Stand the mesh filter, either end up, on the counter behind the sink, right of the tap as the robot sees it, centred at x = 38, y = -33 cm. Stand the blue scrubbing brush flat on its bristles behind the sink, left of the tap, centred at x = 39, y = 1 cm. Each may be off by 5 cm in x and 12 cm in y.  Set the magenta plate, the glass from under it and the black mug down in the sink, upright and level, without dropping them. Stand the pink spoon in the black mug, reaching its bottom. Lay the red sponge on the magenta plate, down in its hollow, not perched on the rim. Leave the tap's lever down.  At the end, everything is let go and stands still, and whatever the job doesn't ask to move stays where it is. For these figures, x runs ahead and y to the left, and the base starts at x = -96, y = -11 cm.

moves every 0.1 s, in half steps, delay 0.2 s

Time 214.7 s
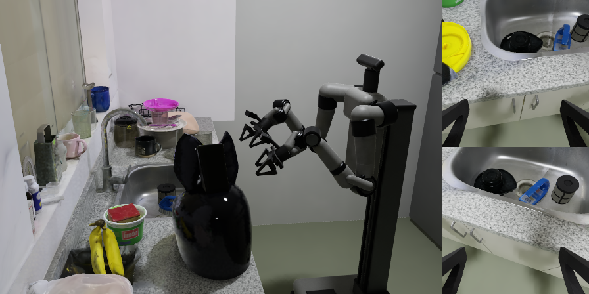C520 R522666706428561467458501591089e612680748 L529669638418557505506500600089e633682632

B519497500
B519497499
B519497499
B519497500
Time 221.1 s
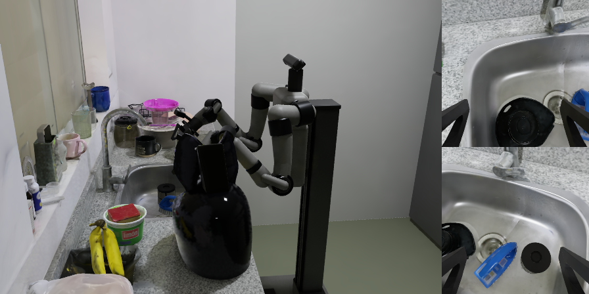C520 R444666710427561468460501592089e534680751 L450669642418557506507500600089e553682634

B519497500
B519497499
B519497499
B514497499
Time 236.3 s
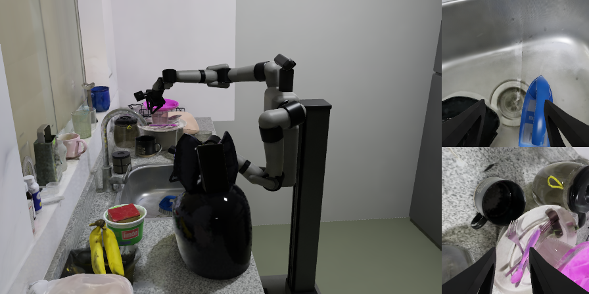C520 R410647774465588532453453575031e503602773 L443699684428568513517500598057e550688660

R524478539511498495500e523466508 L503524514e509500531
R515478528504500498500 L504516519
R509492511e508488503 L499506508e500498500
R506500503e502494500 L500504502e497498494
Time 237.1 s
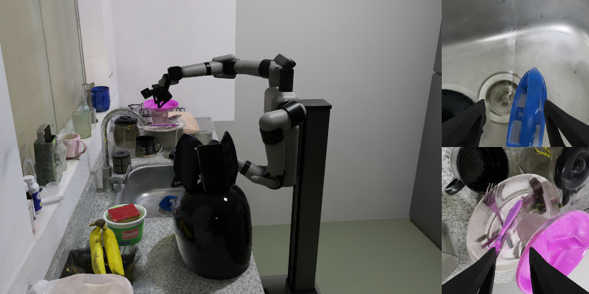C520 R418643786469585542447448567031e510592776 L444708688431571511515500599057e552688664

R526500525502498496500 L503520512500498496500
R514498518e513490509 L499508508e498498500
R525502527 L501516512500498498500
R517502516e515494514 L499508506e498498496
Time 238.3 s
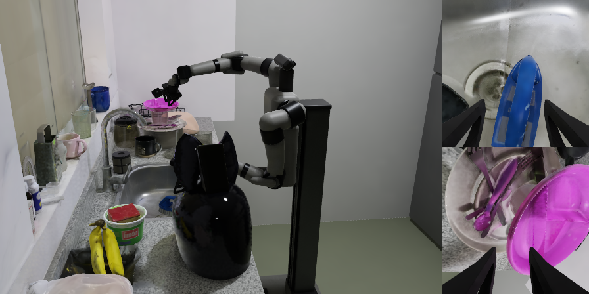C520 R429644800471584545445447564031e521588784 L445717693434574509513500599057e552688665

R508504501 L500502504
R509500507 L502504504
R509498509500500498500 L502506504498498498500
R511500511 L502506504
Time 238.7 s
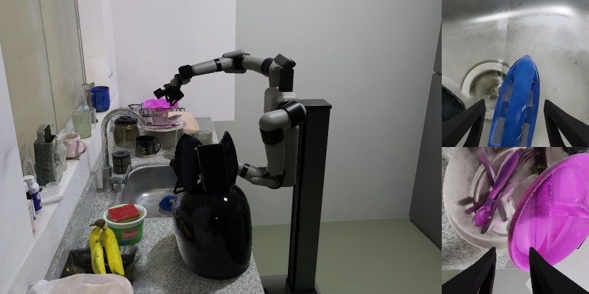C520 R430645801471585545444447564031e523588785 L445718694434574509513499599057e552688665

R510502505 L500504504
R508502503
R506502499
R501502492
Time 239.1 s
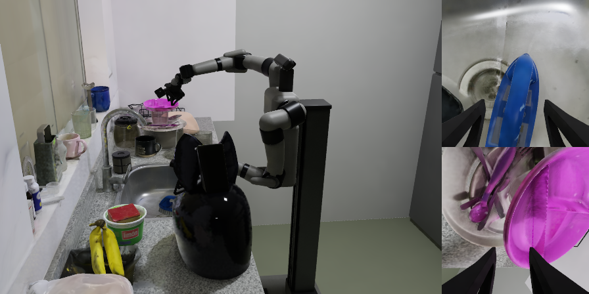C520 R432645804472584546445447564031e524587786 L446719694434575508512500599057e551688665

R501502492
R503502494
R503502494
R501502494
hold
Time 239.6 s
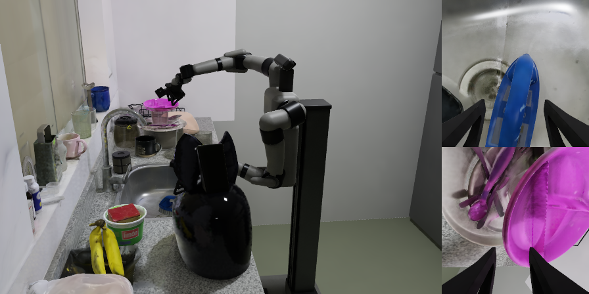C520 R432645804472584546445447564031e524587786 L445719694434575508512500599057e551688666

hold
R498514504 L500510500
R493526509 L498522500
R490534515 L498538498
R490534521 L496546496
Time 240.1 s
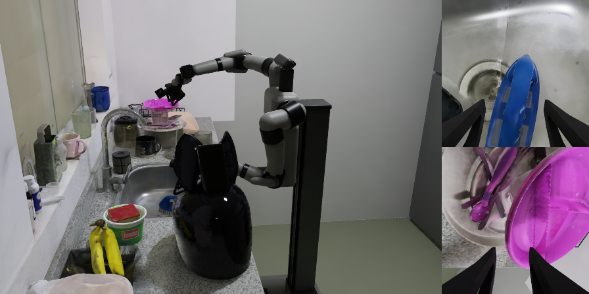C520 R431647803472585545444447564031e524588786 L445721695434575508512500599057e551688666

R490530521 L496546496
R490528517 L496540498
R493520513 L496524498
R495512512 L496516498
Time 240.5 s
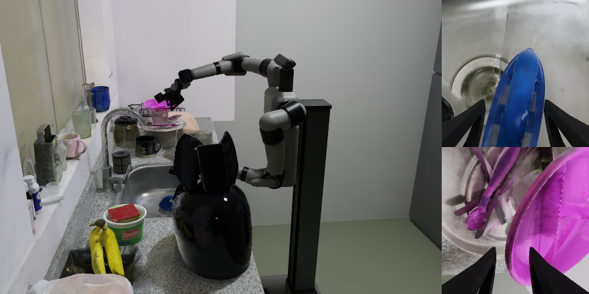C520 R430654807472585545444447564031e522591787 L444729694434575507511501599057e551688665

R495502508 L496506498
R495498506 L498504498
R496498504502500502468 L498498498502502500460
R498498504502500502468 L498498498502502500460
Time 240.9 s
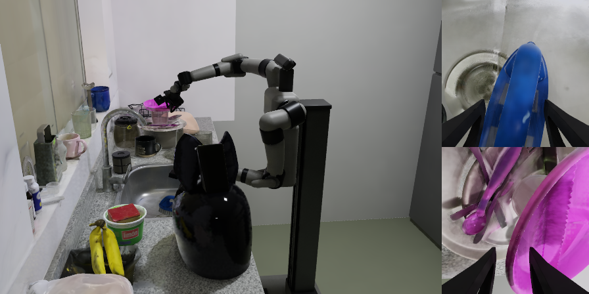C520 R429655808472585545444448564031e521592787 L444732694435575507511501599057e551688665

R498498504500500502483 L498498498502502500460
R500502500498502500494 L498498498500502500478
R500502500498502500495 L498498498500502500482
R504502502500502498495 L498498498500500500482
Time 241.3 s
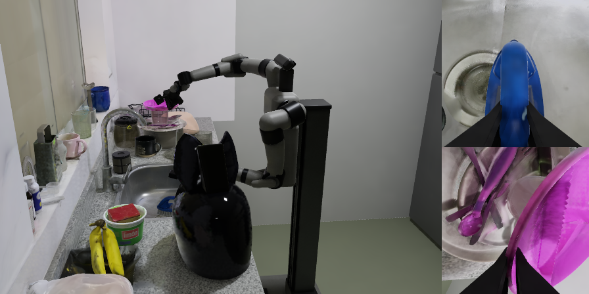C520 R428655808471584546444446563005e521592787 L444732694435575508512500599020e551688665

R504502502 L500498498500500500482
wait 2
R502494498 L498486500
R500486498 L498476500
R500466496 L488446495
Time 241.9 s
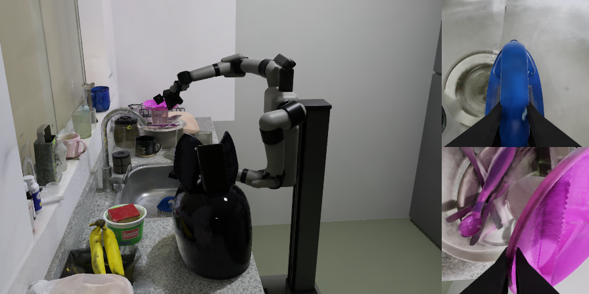C520 R428655808471584546445446564005e521592787 L444732694435575508512500599020e551688665

R499450494 L479424492502500504490
R493452487500496502495 L467420487501502508490e481492510
R487454485504494504495 L467434485501502508490e482492514
R487460487504494504495 L475454485
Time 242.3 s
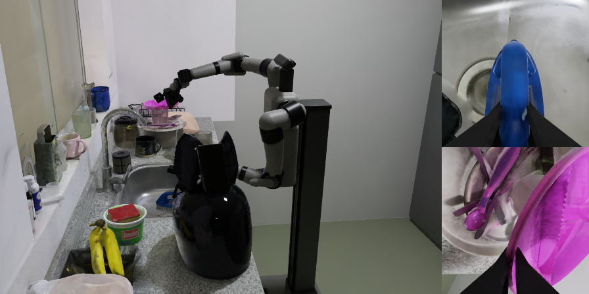C520 R429652806473586544443449565005e522590786 L442723692435575508513500599020e550688664

R487464485504494504495 L481462490502502504490
R489466489504496504495 L481464492
R491472493504496504495 L484472496e494496518
R491476491504496504495 L488480495e498496522
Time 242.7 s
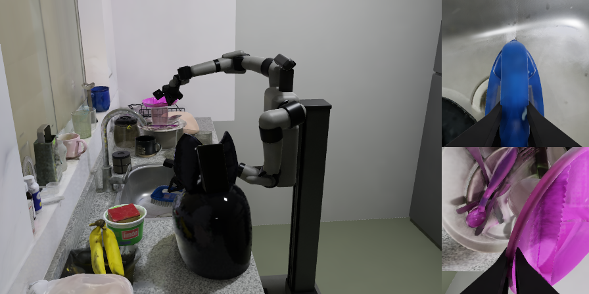C520 R429647804472586543441449563005e522588785 L437715689432573509514501599020e547687666

R491476491504496504495 L492478501504500502490
R489474491504496504495 L494482499
R489474491504496504495 L492482495
R491476491504496504495 L492482495502502502490
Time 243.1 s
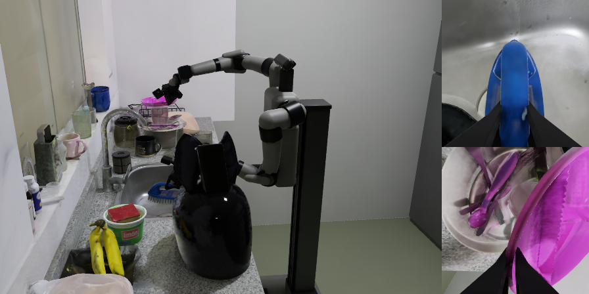C520 R428646802472586543441449563005e522587784 L436712688432572510515501599020e545686667

R491476491504496504495e503484490 L488476497
R490478495504496504495e503484490 L492482497e499496510
R488476497503496506495 L496490502e501498512
R490476503503498506495 L497490506
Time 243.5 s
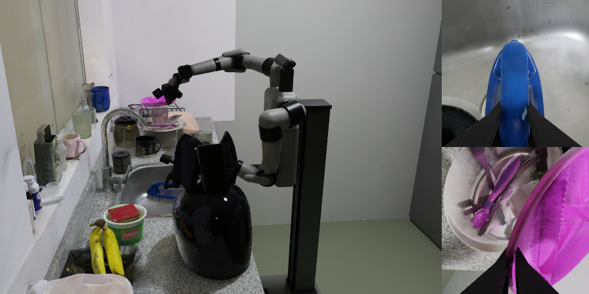C520 R428646800472586542439450561005e522586783 L435710686431572510516501599020e544686666

R492480503503500506495 L501496508
R494482503 L501496506
R493482505 L501496506
R496486502 L500494504
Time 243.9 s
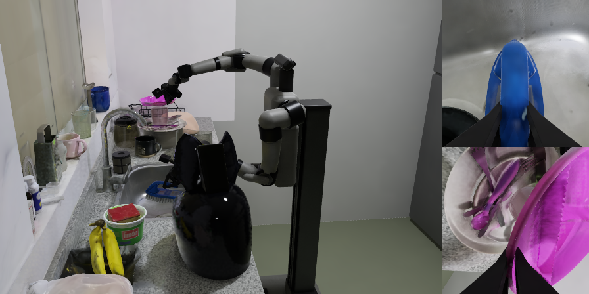C520 R427645800470586542439449560005e522586783 L434709686431572510516501599019e544686667

R498488502 L500494504
R498492502 L500496502
R498494500
R498496500
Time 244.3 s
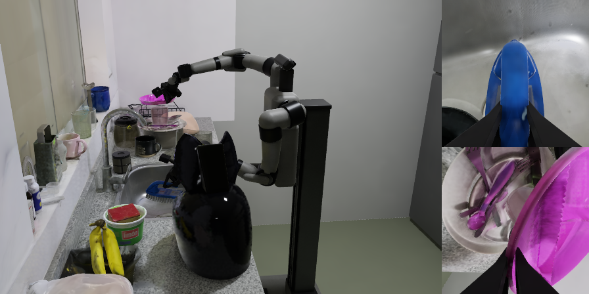C520 R427643800469585543440447560005e522585783 L434709686431572510516501599019e544686667

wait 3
R502500480500494498495 L497492492
R504502460500488498495 L494486481500498502490
R506504438498482498495 L491478469
R509510429498480498495 L488474461
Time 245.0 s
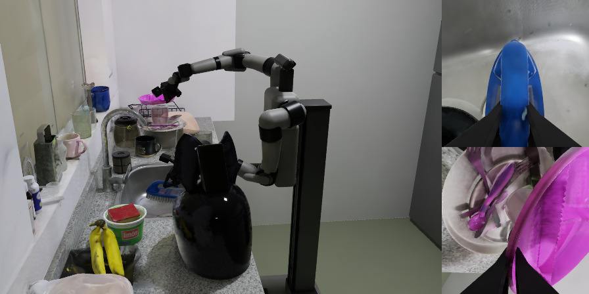C520 R426643798468584543439447558005e522585783 L434709686431572511515500599019e544686667

R511510429498480498495 L484470458500500502490
R509506455500488500495 L489478473
R508508457500488500495 L489480473498498502490
R511514447500486498495 L489478467
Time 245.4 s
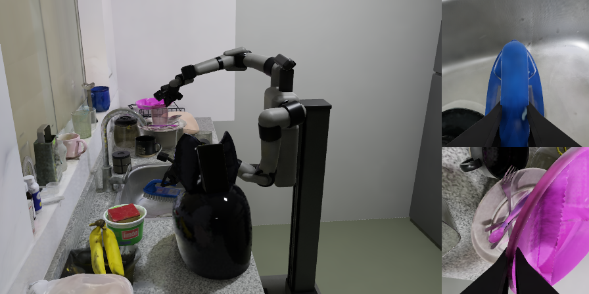C520 R427644782462585536430448549005e524584783 L432704679430571510514500599019e542685664

R515520429498484496495 L484468456500498504490
R511512455498490498495 L487474469
R509518453498490498495 L491480473
R512528445500488498495 L489480467
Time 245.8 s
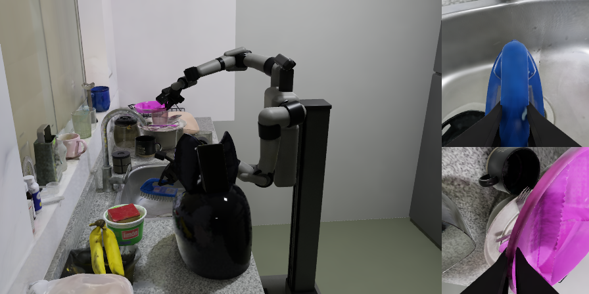C520 R429646773459585533426448543005e524584783 L430700673429570509513500599019e540685661

R515534431498486496495 L482468454498498504490
R511526451498490496495 L487474471
R511526455498492498495 L488480475500498502490
R513534447500492500495 L487480469
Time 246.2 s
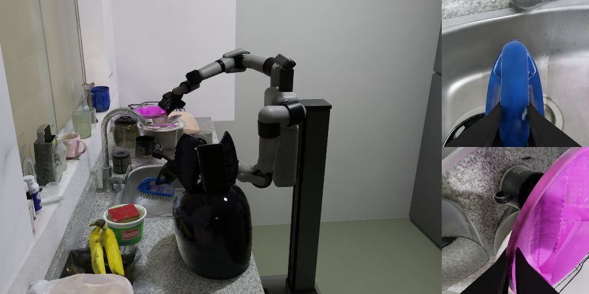C520 R431651761457586528422449536005e521586782 L428696667428569508512500599020e538684658

R517542435498490498495 L482474456498496502490
R515536451498492496495 L487478473
R513532455498494496495 L485484472500498500490
R511534447498492498495e476512483 L483484466500496500490
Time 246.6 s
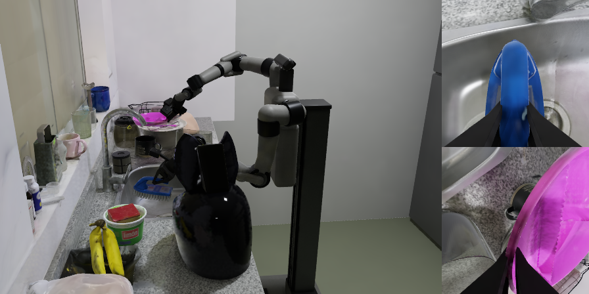C520 R433657751455586525420449532005e517590781 L426693661428569507510500600020e535682656

R515542435498490498495e472516479 L478480456498494500490
R513534451500492496495 L484486474
R509530455500492498495 L483488472500496500490
R511536449498492498495 L479488466500494500490
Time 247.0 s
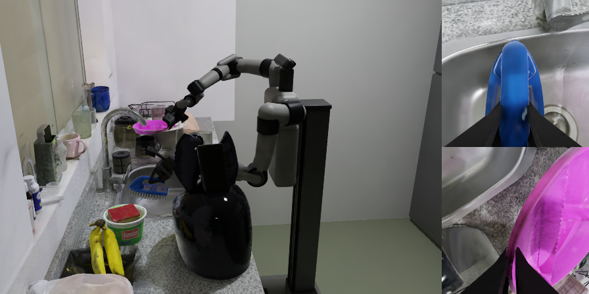C520 R435663740454586522418449528005e513593778 L423689655427569505507500600020e532680654

R518546439498492496495 L474486457500492500490
R519536450498492496495 L480482476
R512536455498494498495e480514478 L478484476500496500490
R509544455500494498495e477518472 L473488469500494498490
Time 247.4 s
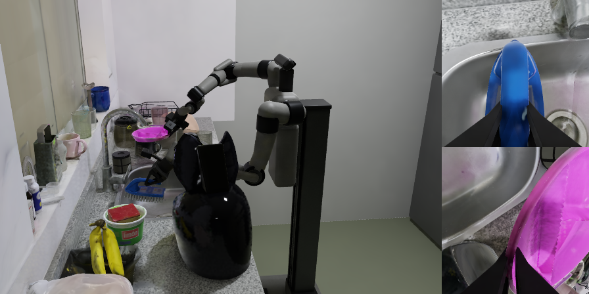C520 R436668732453586520418449525005e509598776 L420689649428569502503500600020e529678653

R510554445500492496495 L470486461500490500490
R508536457498494498495 L478484478
R507542471 L476486478500494500490e479480492
R503552470500500498495 L472490463498490498490e471472491
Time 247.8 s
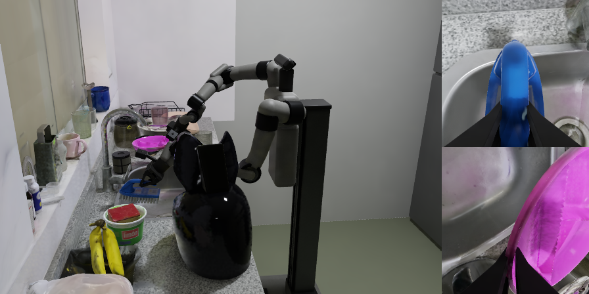C520 R438676723452586517416449521005e504603771 L416688644429570500499499600020e525675652

R508568461501498494495e475540465 L465484452496488500490
R511546469501496494495e484518474 L477484470498492502490
R507546475 L477484472498492502490
R499554472 L472490463498488500490
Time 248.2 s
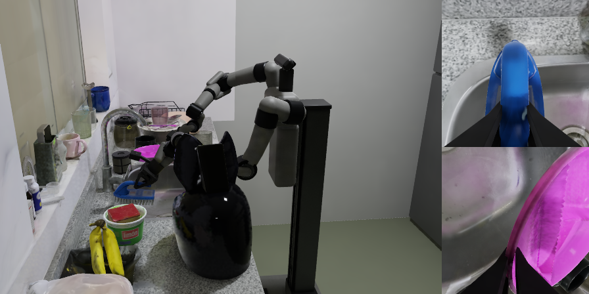C520 R439687716454587518415451519005e500612766 L411687638430571497494498600020e520671652

R505576468 L466488454496486498490
R509554473 L474484473498492500490
R505550474500500498495 L476482476498492502490
R497558474 L473488465498490500490
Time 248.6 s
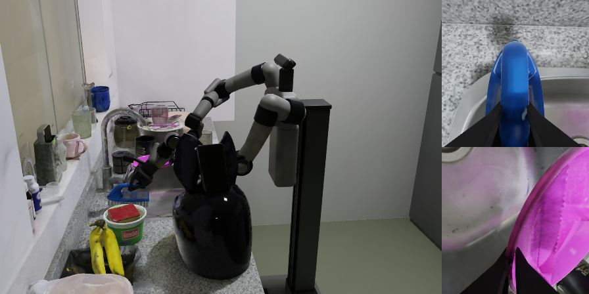C520 R439696712454587518415451520005e498618761 L407687633431572493488498599020e515667652

R499570470502502498495 L470490459496488498490
R507552473 L478486474496492500490
R506550477500502500495 L480484480498494502490
R502560476500506500495 L478492476498494502490
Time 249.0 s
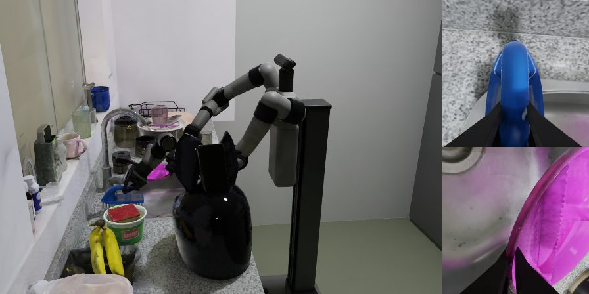C520 R438707708455587519415452521005e496627755 L402687627433573489482499598020e511661653

R505576474500510498495 L477494470498492500490
R510550477e508556477 L486492481
R508546479498508500495e514560479 L485490484
R514562483498516498495 L484496482498496502490
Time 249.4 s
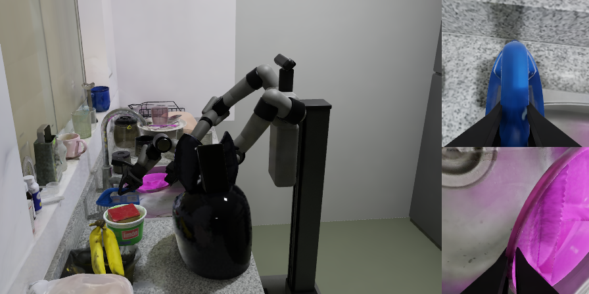C520 R438718705456587522417451525005e496637749 L399688624433573487479498598020e508657653

R519578486500518498495 L484498480
R522570484500514496495 L487500485
R512552485500510498495 L487498489
R502536484500506502495e517536472 L489500489
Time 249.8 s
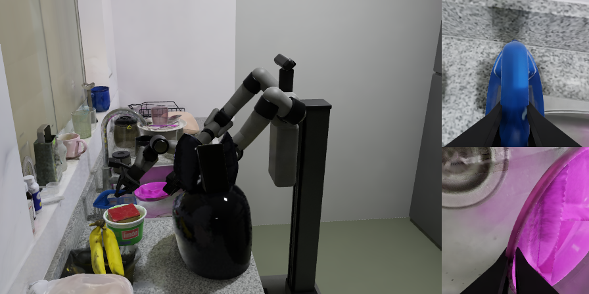C520 R439730703458587527420451534005e499648742 L396688622433573486478498597020e506654652

R505528486498504500495e518534480 L493498489
R517534490498504496495 L493498489
R515530495 L493498489
R506522499 L493500489
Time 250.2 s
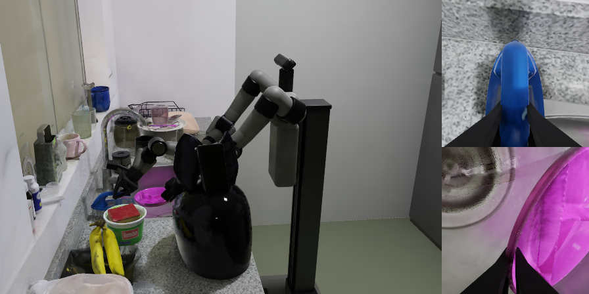C520 R438736701458586528423450538005e501654737 L394690622433573486478498597020e505651652

R503516494 L493498489
R503514494 L495496489
R503516494e513518495 L493496489
R504518496e515522495 L493498489
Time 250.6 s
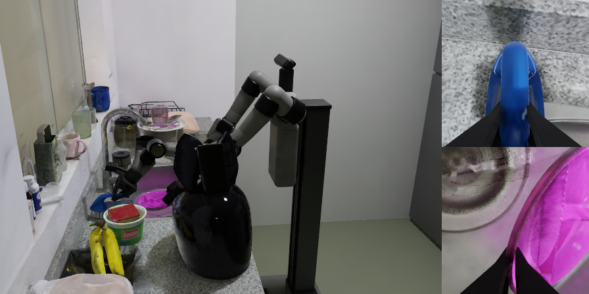C520 R439740701458586530423449538005e503656735 L393692621433573486478498597020e504650651

R513516493 L497498490
R515512491497500494521 L501498490498496498532
R515510493497500494521 L501498490498496498532
R511506495498500496516 L501496494498498500526
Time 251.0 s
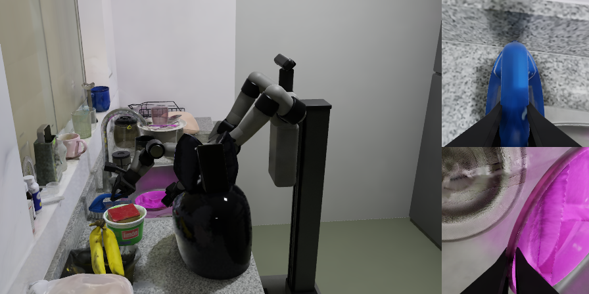C520 R438741701457585530423448538009e504658734 L392692621433573485477498597024e503648651

R508504497 L498494496498500502507
R508504497 L501496494
R506502497 L500500496
R504500496
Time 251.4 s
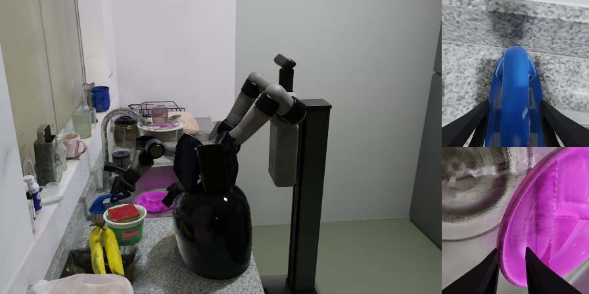C520 R439742701458586529423449538024e504658734 L392691620433573485476499597050e503647651

hold
hold
hold
hold
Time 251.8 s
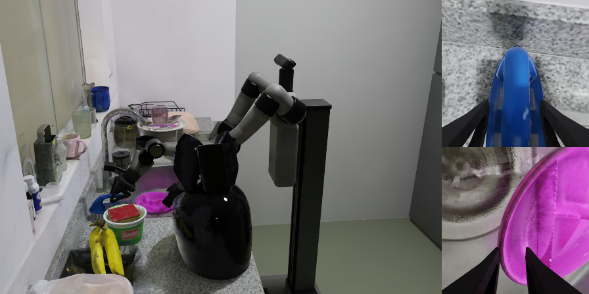C520 R439742700459586529422450538024e504658734 L392691620433572485476499597050e503648651

hold
R502490498496500496500 L504492498
R504480496495500493500 L508488497
R502456498489500493500 L517478496
R499438510485502492500 L520472496
R488430523482502494500 L519476496
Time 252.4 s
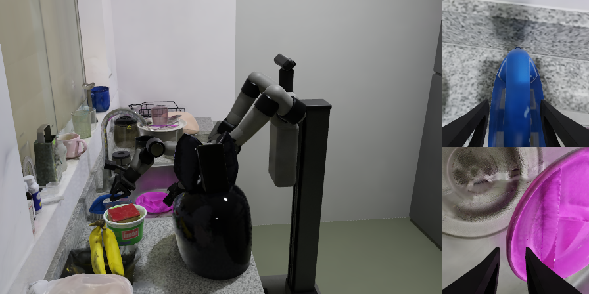C520 R441740698462589525420455540024e504658736 L393689620433572484476500597050e504649651

R479432532482502498500 L517482496
R476430538484502498500 L517486496
R478432536484502498500 L515486495502500498500
R477430532482504500500 L511488493
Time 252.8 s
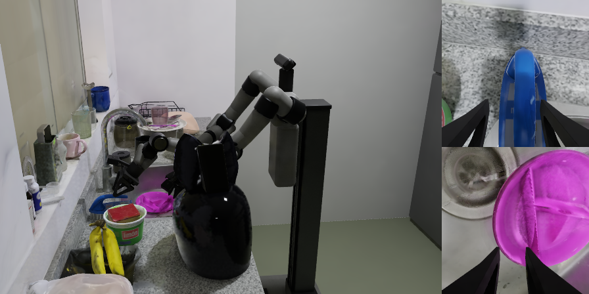C520 R440726699466593512419464546024e502653748 L396684618433572483476500597050e505652651

R477430532482504500500 L509486493502498500500
R486458523490502501500 L506492497
R484456523490504503509 L505494494502498500540
R484444523484506502509 L507496491502498500540
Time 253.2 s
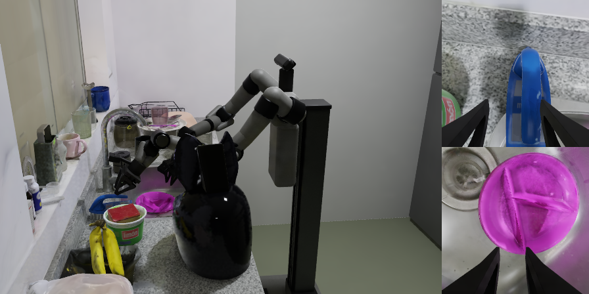C520 R436713705467594502419471551024e502647759 L398681617433572482475500597050e506653650

R479432528482508502505 L508492485502498500526
R483458528492506501500 L507494489502498500507
R486460521490506503500e501468528 L505496488
R484444521483508504500e505466535 L503492488504498500500
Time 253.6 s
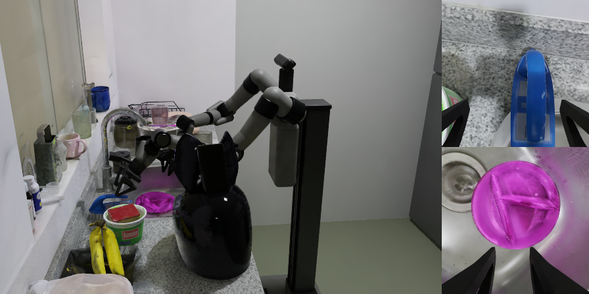C520 R432702710465593493422475558032e503643767 L399680614433572481473501596089e506654649

R470426535485510509500 L504494482
R473448529493508509500 L503492490
R484456521489506505500 L501490492502500502500
R484448523483508504500 L501490490504498502500
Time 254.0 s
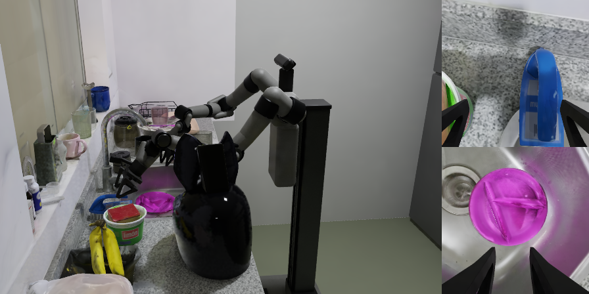C520 R430693713463592486425480563032e504639772 L400680611434572480472500596089e507654648

R474432536483512506500 L504490484
R484460522492508503500e506472521 L501490490
R490468523492506503500e508470523 L499488492502498502500
R482454542489510505500 L501488488
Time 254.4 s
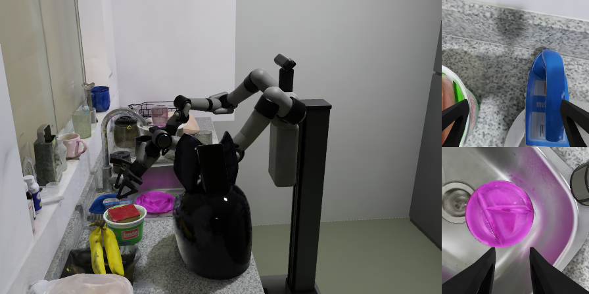C520 R427681717460589479429485569032e506636777 L401680609434572480471500596089e507653647

R472440558489514509500 L501486486504498500500
R479448552489514507500 L502488484504498500500
R482454555489514507500 L502486484504496502500
R484462559489514505500e523470532 L503490486
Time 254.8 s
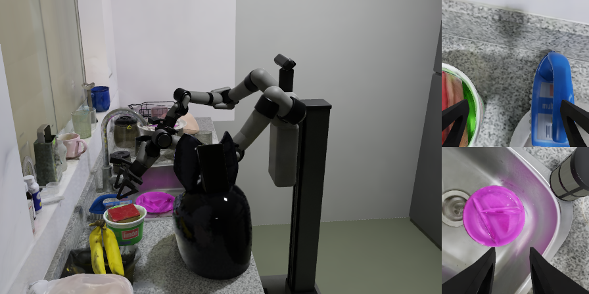C520 R424673724457587475434488574032e508632782 L401678606434572479469499595089e506653647

R483466567493514505500e525464535 L503492486
R483468573495514506500 L501488486502498502500
R478464578495516508500 L502488484
R487480549496510504500 L501490492
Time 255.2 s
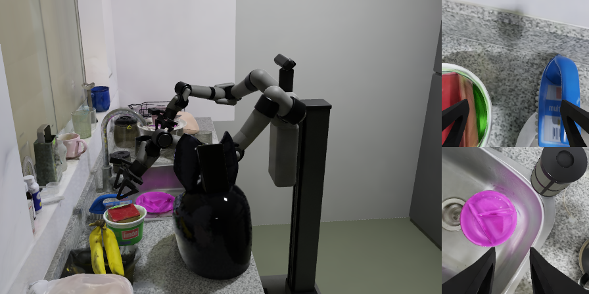C520 R422666735453584473440492580032e512628787 L402677603434572478467498594089e506652646

R491488547496510502500 L501492490504498500500
R488480557492512503500 L501492488
R484470579493516505500 L503490486504498500500
R488482555498512504500 L501492492
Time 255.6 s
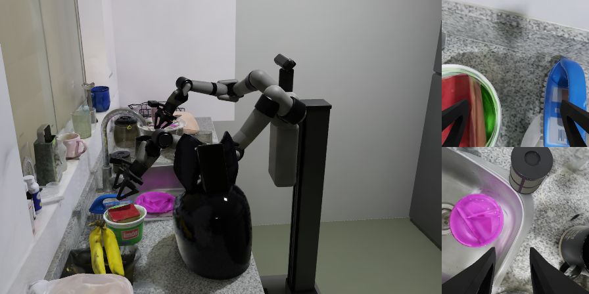C520 R420662745448582474446493584032e515625791 L402676600434572477465498594089e506651645

R491486549496510504500 L503494492504498500500
R488480557494512503500 L503494490
R484470581493516505500 L505492486504498502500
R489478551496512504500 L503494494
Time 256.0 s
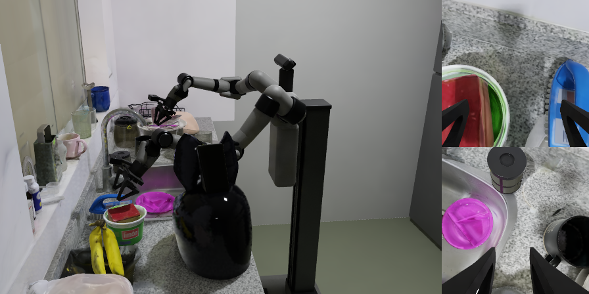C520 R418658755445580475453495588032e519622795 L403675597434572476464497593089e506650644

R491482549496510504500 L503496492504498500500
R490482559494512503500 L505494490
R488474581495516506500 L505492486502496500500
R491478553498512504500 L503494492
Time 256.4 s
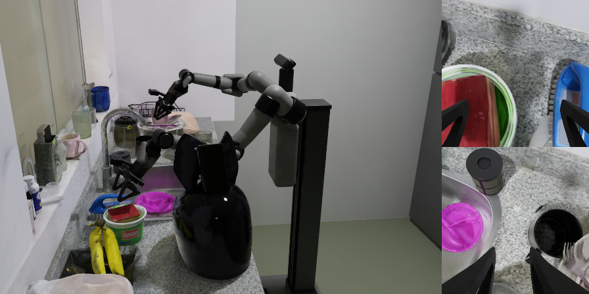C520 R416654766441577477459497591032e522619797 L404675595435572476462497592089e506650643

R495486550496510502500 L503494492
R494486562494512503500 L505496488504498500500
R494482580496516504500 L510496483
R498486582498516504500 L510496485504496500500
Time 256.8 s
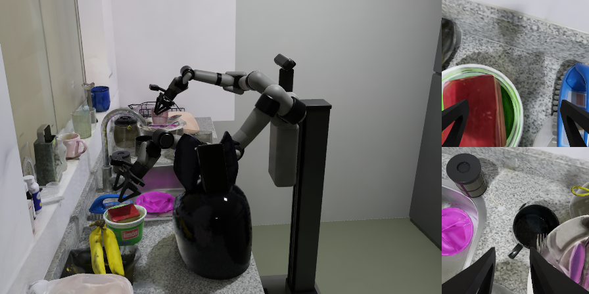C520 R415651777438576479466499594032e524617799 L405675593435572475460496592089e506649643

R500490578498516504500 L507498489
R502496581498516502500 L507498489504498500500
R504498581498514500500 L509500487504496500500
R504498581498514502500 L510500485506496501500
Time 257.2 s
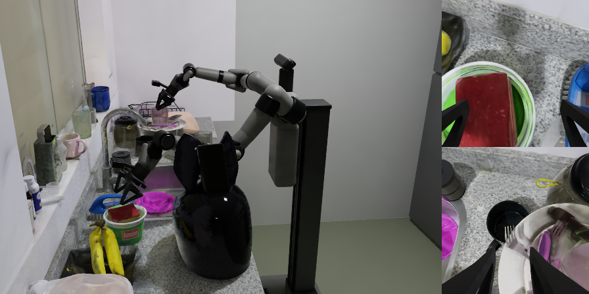C520 R415650794436575485477501597032e527614800 L407675589436573474458495591089e506649641

R506498585500516502500 L509500487
R504498557502512502500 L505496492
R504498557502510502500 L507498493504498498500
R503498569502512502500 L509500491
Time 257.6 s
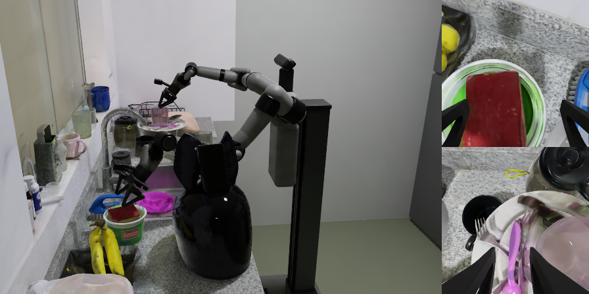C520 R416651807435575489486503599032e528613801 L409676586437573474456494590089e507649640

R507500587502516500500e498504500 L509496487504496500500
R504494557502510502500 L505496492
R503498547500508502500 L505498494
R505506549498510500500 L505496494504498500500
